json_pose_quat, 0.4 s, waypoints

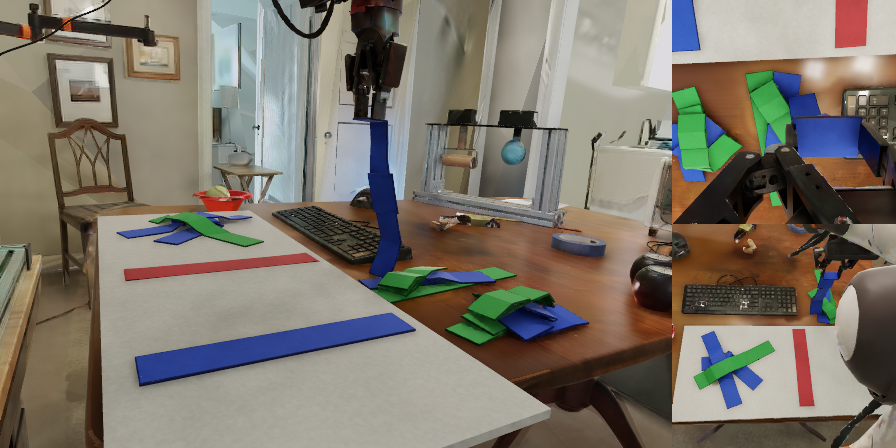R 567 -46 265, -3 -4 -100, 2 100 -4, 49. Camera 199 -654 249, 46 86 -22, 89 -46 5
{"arm": {"position": [0.567, -0.046, 0.265], "rotation": [0.013, -0.011, -1.000, 0.021], "gripper": 0.049}}

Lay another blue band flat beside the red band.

{"arm": {"position": [0.391, -0.046, 0.200], "rotation": [0.094, 0.003, -0.996, 0.001], "gripper": 0.036}}
